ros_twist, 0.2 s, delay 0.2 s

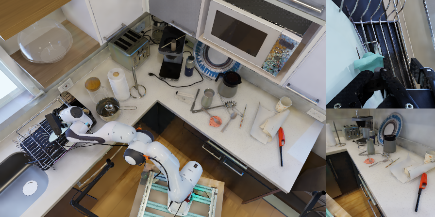R 933 -182 166, 73 -2 -69, 56 -56 61, 38. Camera 56 276 1502, 13 -48 -87, -97 -25 0

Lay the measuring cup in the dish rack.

twist: {linear: {x: 0.000, y: 0.000, z: 0.000}, angular: {x: 0.00, y: 0.00, z: 0.00}}
gripper: {position: 0.038}
